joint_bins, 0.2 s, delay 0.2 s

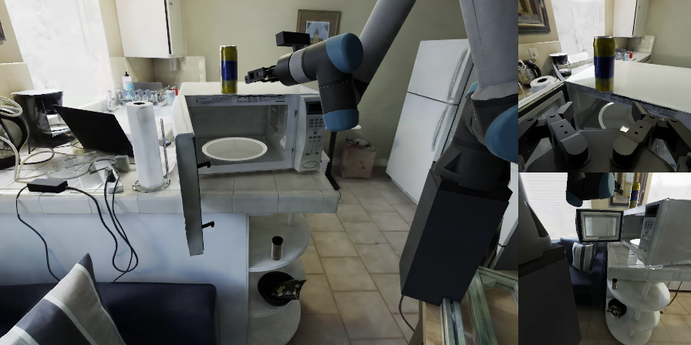R joints -180 -63 133 -233 -117 8, 564 25 954, 85 -45 -26, -47 -88 0, 85. Camera 251 767 1028, 35 -84 -42, -92 -39 3

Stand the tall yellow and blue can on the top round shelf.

128 128 128 128 128 129 255
